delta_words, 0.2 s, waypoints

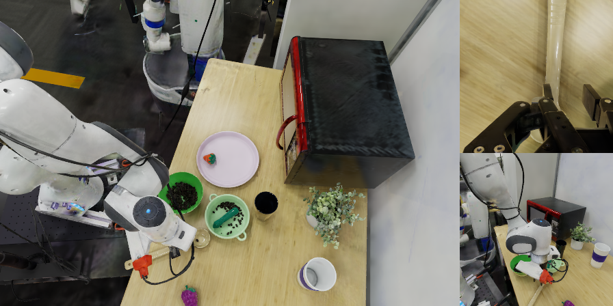R -175 975 187, -1 100 1, -36 -1 93, 38. Camera 1056, 0 89 46, 100 -1 0

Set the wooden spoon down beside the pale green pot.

R left 8 up 7 near 4 cw 2 close 1
